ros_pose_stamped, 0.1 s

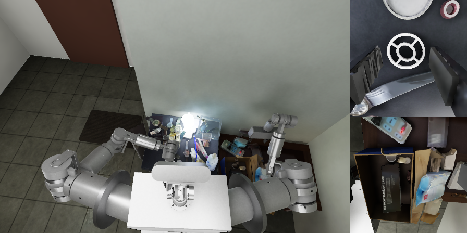R 414 -530 221, -2 -1 -100, -1 -100 1, 96. L 338 44 25, 0 0 -100, -94 34 0, 46. Camera -172 11 1486, 52 2 -86, 3 -100 0
right_pose: {position: {x: 0.4135, y: -0.5301, z: 0.2206}, orientation: {x: 1.000, y: -0.003, z: -0.008, w: 0.003}}
right_gripper: {position: 0.0960}
left_pose: {position: {x: 0.3378, y: 0.0443, z: 0.0246}, orientation: {x: -0.574, y: 0.819, z: -0.002, w: 0.001}}
left_gripper: {position: 0.0455}

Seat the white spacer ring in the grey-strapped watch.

left_pose: {position: {x: 0.3377, y: 0.0443, z: 0.0145}, orientation: {x: -0.573, y: 0.820, z: -0.003, w: 0.001}}
left_gripper: {position: 0.0450}
